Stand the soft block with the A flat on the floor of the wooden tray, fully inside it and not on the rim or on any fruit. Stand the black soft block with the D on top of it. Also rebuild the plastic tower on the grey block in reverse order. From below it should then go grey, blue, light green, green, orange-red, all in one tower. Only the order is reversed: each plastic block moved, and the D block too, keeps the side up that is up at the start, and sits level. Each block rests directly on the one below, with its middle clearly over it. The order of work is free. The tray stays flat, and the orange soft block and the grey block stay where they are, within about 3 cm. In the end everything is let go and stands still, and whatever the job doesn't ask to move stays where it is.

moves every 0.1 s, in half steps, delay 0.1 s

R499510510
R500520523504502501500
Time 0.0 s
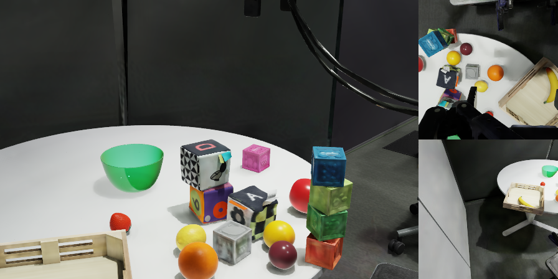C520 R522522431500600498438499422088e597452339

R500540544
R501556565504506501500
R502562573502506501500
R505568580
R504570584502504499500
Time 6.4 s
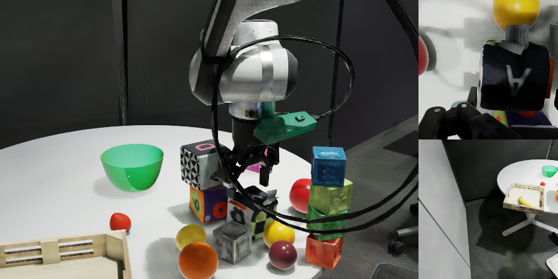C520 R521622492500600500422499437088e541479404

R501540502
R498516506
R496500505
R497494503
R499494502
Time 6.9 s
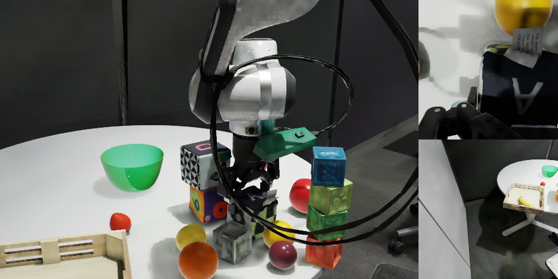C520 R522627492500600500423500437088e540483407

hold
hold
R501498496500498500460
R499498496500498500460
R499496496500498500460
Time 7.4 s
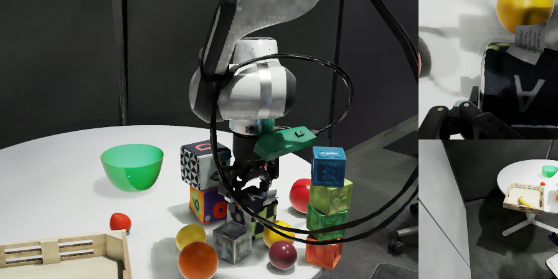C520 R522627493500600500423500436074e540483407

R501496496500500500460
R501496496500500500460
R501496496500500500460
R501482496500500500460
R501468496
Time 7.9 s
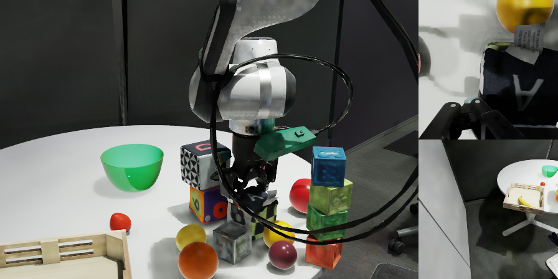C520 R522627493500600500423500436068e541482406

R501430496
R504396493
R504368485
R506354477495504496490
R481362457495512495490
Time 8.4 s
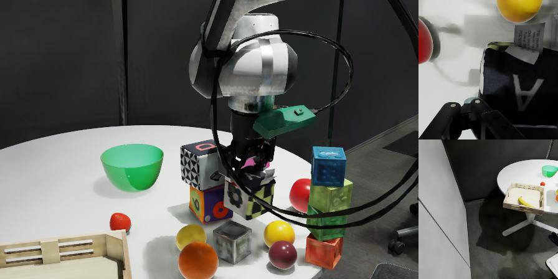C520 R520611495497600502424499435068e543476401

R456376440495516495490
R441408430495518495490
R435432428496516493490
R442450434496516493490
R468468452496514493490
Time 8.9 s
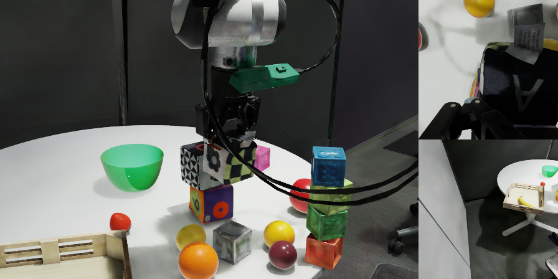C520 R506592486497600501419498441068e546466391

R469472454496514493490
R467472455496516493490
R454468450498516491490
R464474457498512491490
R458476455498512493490
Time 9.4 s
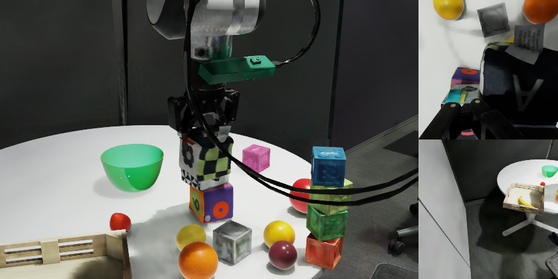C520 R495587479497600501416498446068e544464386

R457478453498514493490
R448478448498516493490
R464482459498514491490
R458486457498514491490
R452490458498514493490
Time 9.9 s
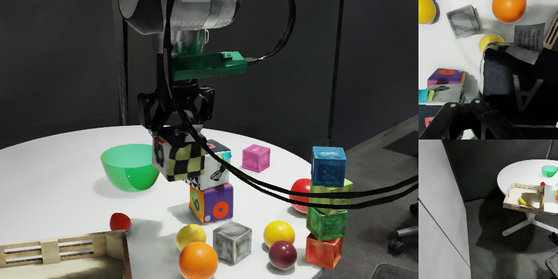C520 R484584472497600500413497451068e543462382

R441490452498516493490
R454490464498512493490
R448496463498512491490
R444500464498514491490
R433506458500516492490
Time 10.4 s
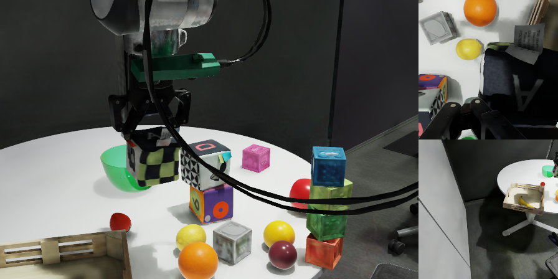C520 R473583463496600500410497457068e540462379

R448508471500512492490
R447520473500512492490
R443530474500514492490
R434538469500516492490
R446534479500514492490
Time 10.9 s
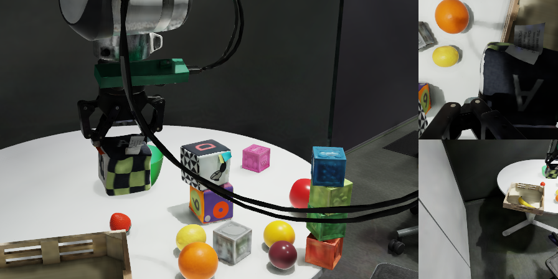C520 R462585455496600499408496462068e536464378

R443544480500514492490
R443554482502514492490
R435564480502516494490
R447554487502514494490
R449566490503514497490
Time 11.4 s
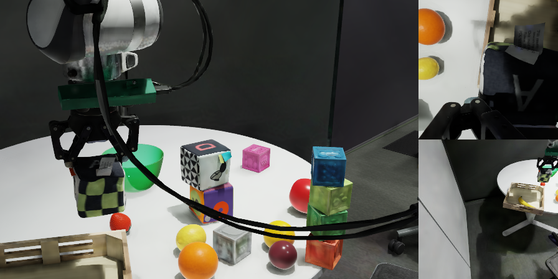C520 R453592448499600498406498467068e530468378

R452576495503514497490
R450588492502516499490
R454600493502516499490
R461602498503516497490
R468596502503514497490
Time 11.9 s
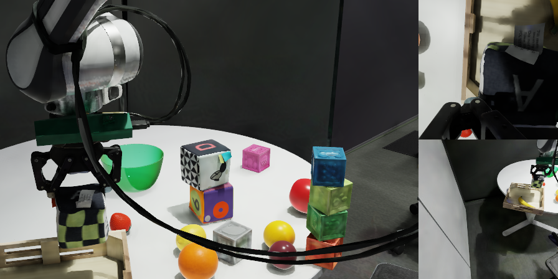C520 R447606445499600498404498473068e523475379

R474584505505512497490
R477570508504510499490
R481556507502508499490
R483546508502506499490
R485540508502506499490
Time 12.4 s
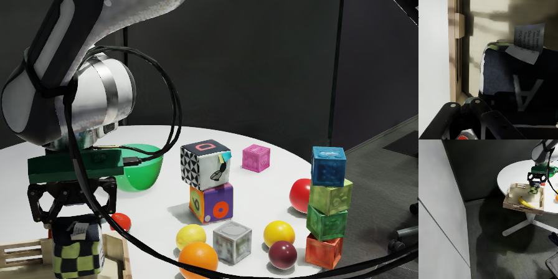C520 R445617445500600499403499476068e517482381

R485536508502506499490
R488534507
R488534507
R488534507
R490532507
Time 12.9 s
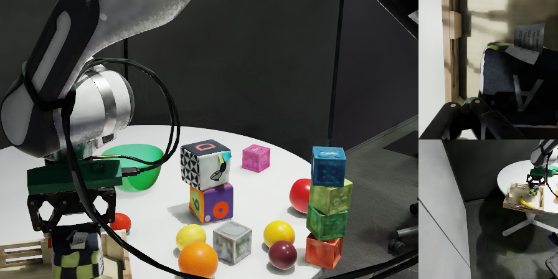C520 R445621445500600499403500476068e515485382

R490526507
R490520507
R490516507
R490514507
R492514506
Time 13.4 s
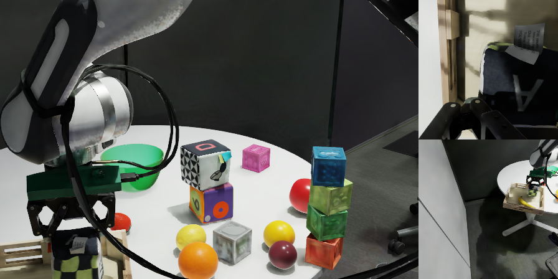C520 R444623445500600499403500478068e514486382

R495510505
R497506503
hold
hold
hold
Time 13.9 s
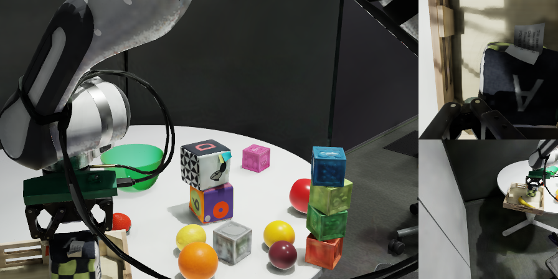C520 R443624446500600500402500479068e513488382

R502496499
R502498499
R502498499
R502498499
R502498499
R502498499
R502498499
R502498499
R502498499
R502498499
R502498499
R502498499
R502498499
R502498499
R502498499
R502498499
R504498499
R504498499
R504498499
R503498497
R503498497
R503498497
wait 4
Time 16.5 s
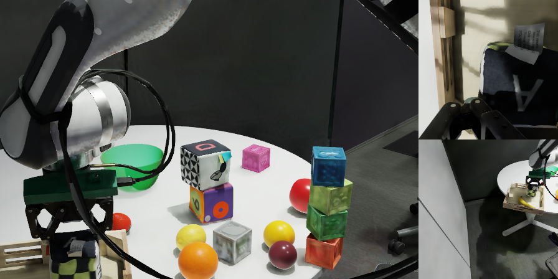C520 R443624445500600500402500479068e514488382

hold
hold
R499500502500498500520
R499500502500498500520
R498500501500498500520
R499500502500498500513
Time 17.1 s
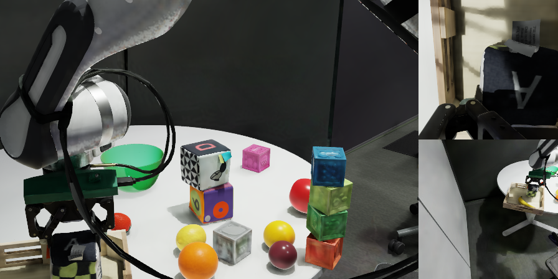C520 R443624445500600500402500479085e514487382

hold
hold
R499486502
R499470502
R505438505
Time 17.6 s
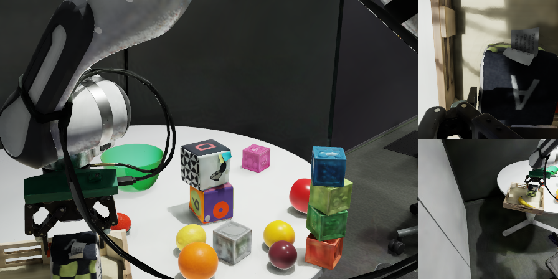C520 R443623446500600500402500478088e515486382

R512410510500496500500
R542400535499490498500
R569400557499486498500
R583422567497486497500
R585444567497486497500
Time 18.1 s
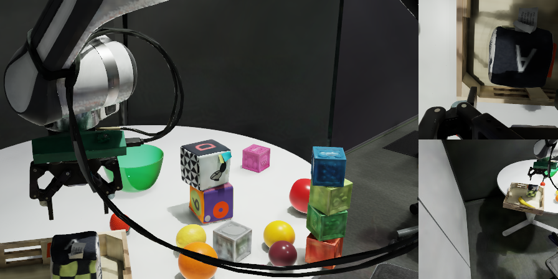C520 R448606454499600501404499473088e520479382

R578460563497488497500
R555478540499490498500
R551482539499490498500
R552482544499488498500
R560478554497488497500
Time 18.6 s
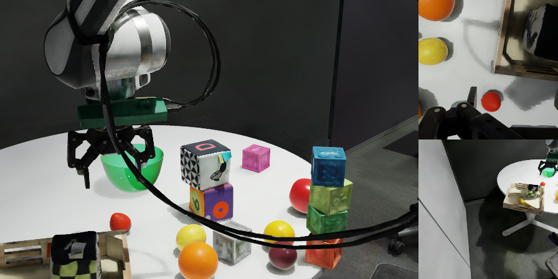C520 R460601465499600501406499467088e527475385

R552480545497490497500
R552478552499490498500
R551478556499490498500
R557478564498488499500
R545482554498490499500
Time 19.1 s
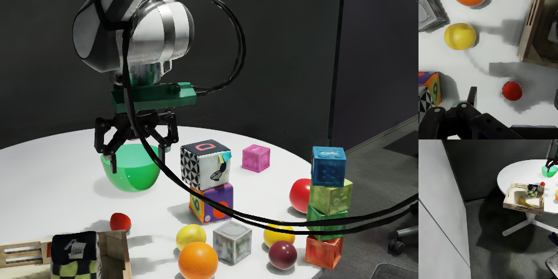C520 R471597475499600501408500461088e531474389

R546484558498490499500
R546484560499490498500
R550484568497488497500
R540488557497490497500
R543492562499490498500
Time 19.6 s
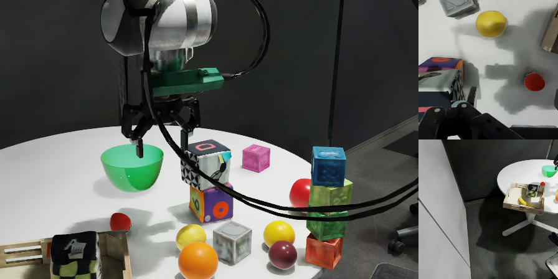C520 R481593486499600500411499455088e535473393

R546496567499490498500
R552500575499488498500
R540504565499490498500
R538508565499492498500
R531512560499492498500
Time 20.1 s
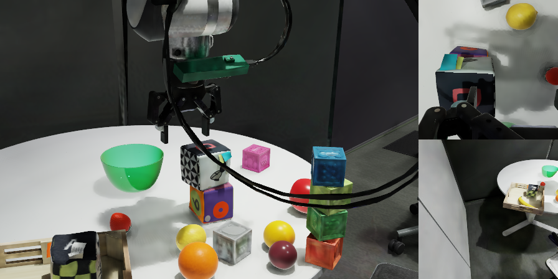C520 R491591496499600501413500450088e538474397

R526514557499492498500
R522516554498494499500
R518516547498494499500
R510520538
R504524532
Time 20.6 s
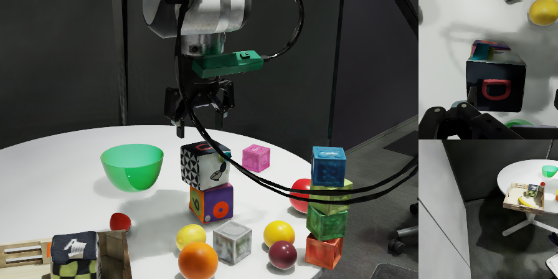C520 R498591503500600501415500447088e540477400

R497528526
R496530524
R496530524
R496528524
R494524521
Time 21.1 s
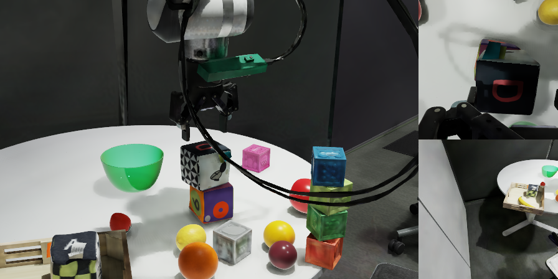C520 R500594505501600501416501446088e539478402

R490520520
R487516517
R486514515
R486512515
R486512515
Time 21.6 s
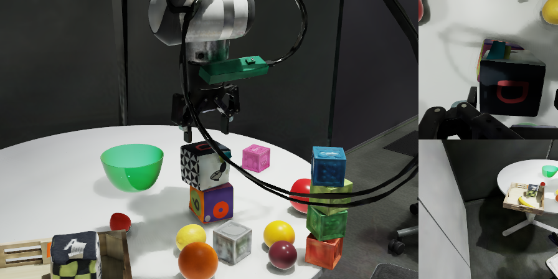C520 R500595506501600501416501446088e539480403

R490512512
R493510509
R496506505
hold
hold
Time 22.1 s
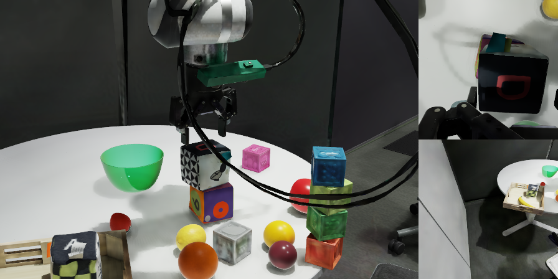C520 R498597508500600500416500447088e539482405

R499496496
R501496496
R501498496
R503498497
R503498497
R503498497
R503498497
R503498497
R503498497
R503498497
R503498497
R503498497
R503498497
R503498497
R503498497
R501498496
hold
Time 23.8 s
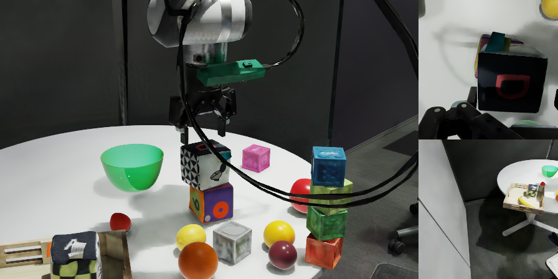C520 R498596507500600500416499447088e539482405

hold
hold
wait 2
R500514500501504498500
R502528501501506498500
R500554500501506498500
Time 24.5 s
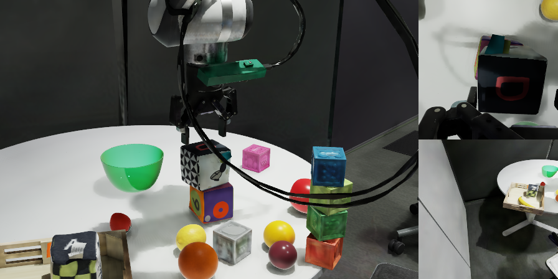C520 R499597506500600499415499447088e539482405

R498576506502506501500
R493568510504506501500
R491552516504506501500
R489532518504504501500
R486516519506504502500
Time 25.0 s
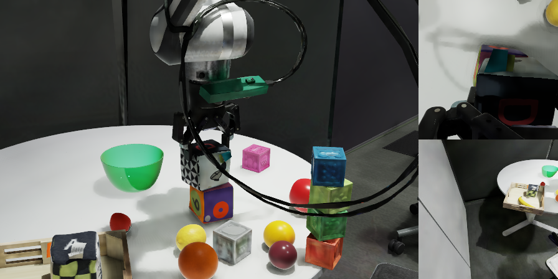C520 R500605504501600497415499448088e538484406

R486510521506504502500
R486510519506504502500
R489512516
R492512514
R495508511502502501460
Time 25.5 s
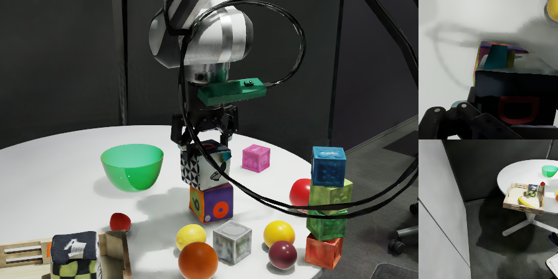C520 R499606506500600499414500449088e538485407

R496504507500500500460
R499500504500500500460
R500498500500500500460
R502498499498500499460
R503498497498500499460
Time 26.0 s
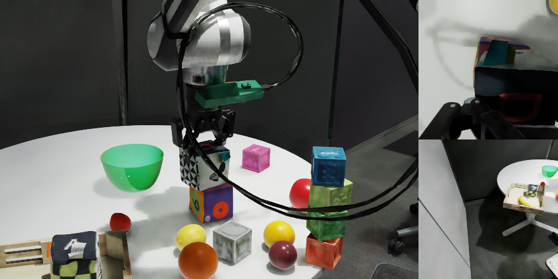C520 R498607507500600500414500449069e537486407

R503484497498500499460
R503470497
R492446483498502499490
R481428466498506499490
R465426438496508499490
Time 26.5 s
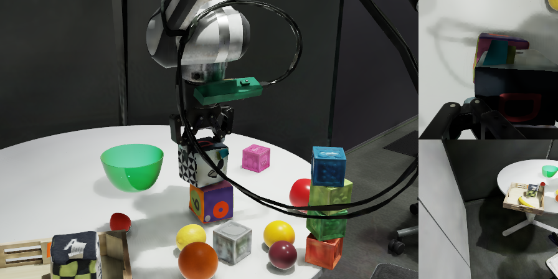C520 R497603508499600501413500451069e537485406

R454434419497508497490
R454448404495510496490
R475464416495506495490
R482472416496506493490
R482474416498508493490
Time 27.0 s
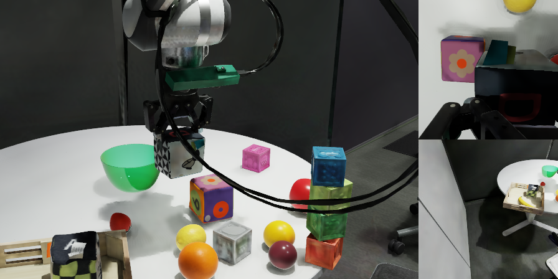C520 R484596498497600500411498455069e535480400

R475474410498510493490
R483476425500508494490
R482478424500508494490
R480480424502508494490
R473482418502508494490
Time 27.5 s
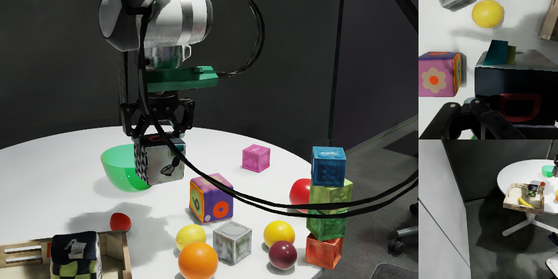C520 R475594486498600499408498461069e533476394

R483482433501506496490
R479484432503506497490
R477486431503508497490
R469488423503510497490
R478488436503506497490
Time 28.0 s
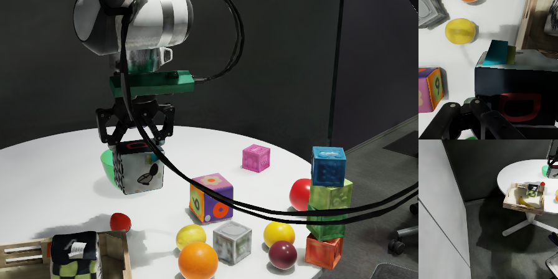C520 R465594474498600498406498466069e531474389

R477490433505506497490
R475490433505508497490
R469492425503510497490
R478492438503506497490
R476494435503506497490
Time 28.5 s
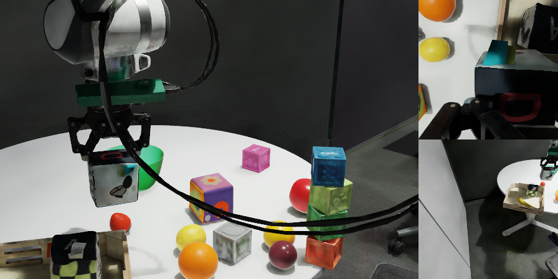C520 R456594463499600498404498472069e528474385

R473498434505508497490
R466502426505510497490
R477500440505506497490
R477508442503506497490
R482514452
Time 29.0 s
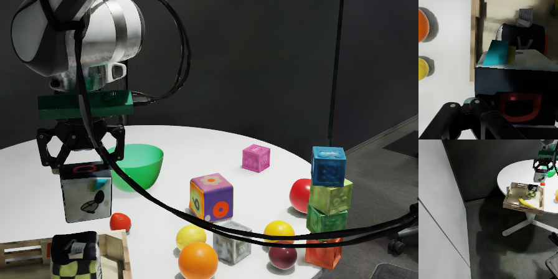C520 R447595451499600498403499477069e525474380

R483518456502504499490
R484520462
R493526473
R500528484
R507528491
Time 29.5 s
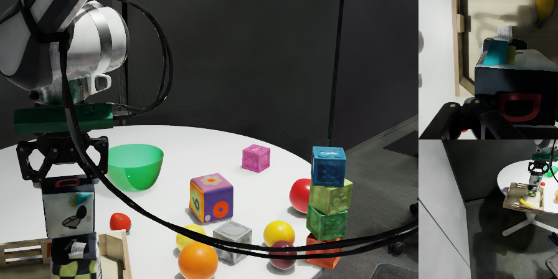C520 R442599445499600498402499479069e523475379

R508524494
R508522494
R507520491
R505520491
R505516491
